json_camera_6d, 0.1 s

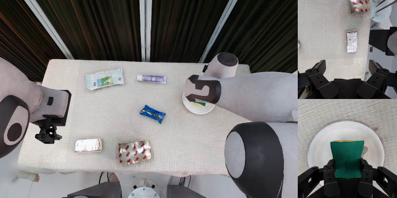R 271 -16 897, 1 37 93, 94 31 -13, 44. L -289 81 572, -1 41 91, 0 91 -41, 85. Camera 867, 0 -37 -93
{"right": {"position": [0.271, -0.016, 0.897], "rotation": [0.341, -0.874, 0.346, 0.940, 0.314, -0.133], "gripper": 0.044}, "left": {"position": [-0.289, 0.081, 0.572], "rotation": [1.000, 0.005, 0.008, -0.002, 0.913, -0.409], "gripper": 0.085}}

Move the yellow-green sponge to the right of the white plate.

{"right": {"position": [0.269, -0.011, 0.908], "rotation": [0.345, -0.871, 0.350, 0.939, 0.324, -0.119], "gripper": 0.004}, "left": {"position": [-0.289, 0.081, 0.572], "rotation": [1.000, 0.005, 0.008, -0.002, 0.913, -0.409], "gripper": 0.085}}
